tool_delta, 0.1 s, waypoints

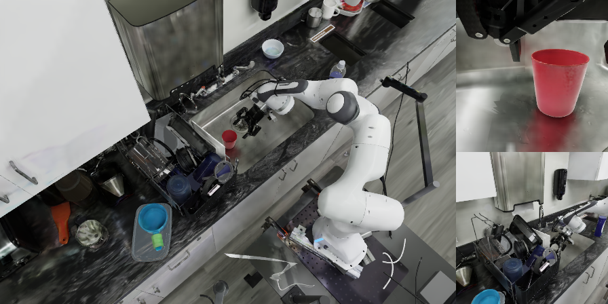R 55 1393 829, -65 66 -38, -49 2 87, 88. Camera 1491, 0 89 46, 100 0 0

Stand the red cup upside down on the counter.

R499505506500501498500
